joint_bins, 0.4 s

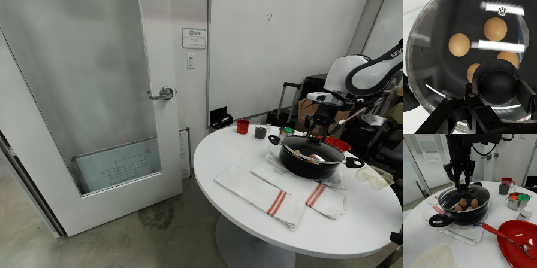R joints -47 36 35 -122 -23 148 -88, 553 -83 162, 0 12 -99, -100 1 0, 45. Camera 338 711 516, 72 -52 -46, -58 -81 1

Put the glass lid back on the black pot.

130 127 126 128 130 128 127 17
